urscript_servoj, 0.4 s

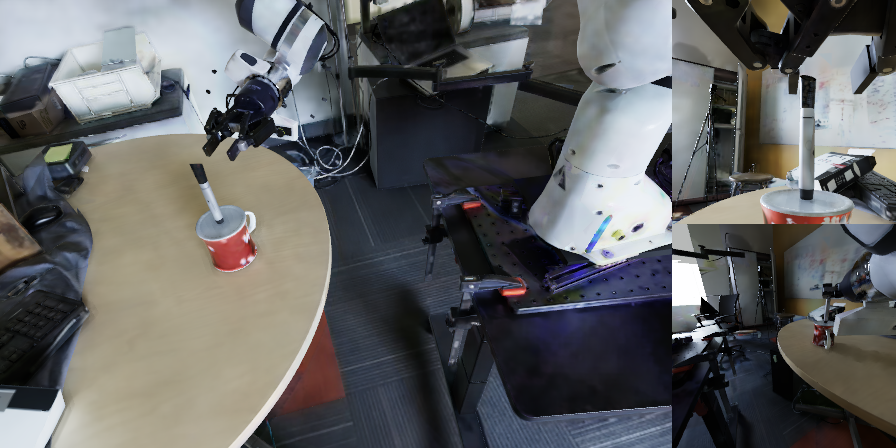R joints -54 43 19 -103 65 100 -144, 605 -150 200, 44 88 -17, 89 -45 2, 48. Camera 402 467 572, 2 -72 -69, -99 8 -11
servoj([-0.9471, 0.7565, 0.3255, -1.7939, 1.1389, 1.7493, -2.5099])
rq_move(117)

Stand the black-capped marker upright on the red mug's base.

servoj([-0.9464, 0.7279, 0.3129, -1.8164, 1.1394, 1.7279, -2.4884])
rq_move(116)
